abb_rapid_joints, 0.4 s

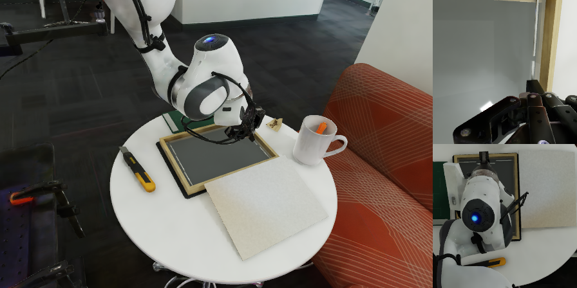R joints 13 48 -6 -106 -4 182 101, 724 100 32, 46 2 -89, 89 5 46, 1. Camera 326 -390 551, 37 64 -67, 90 -43 9
MoveAbsJ [13.2,48.4,-5.9,-106.2,-4.3,182.3,100.6], vmax, fine, tool0;
g_MoveTo 1.2;

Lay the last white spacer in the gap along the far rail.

MoveAbsJ [13.0,49.8,-5.8,-104.8,-4.2,182.4,100.7], vmax, fine, tool0;
g_MoveTo 0.0;
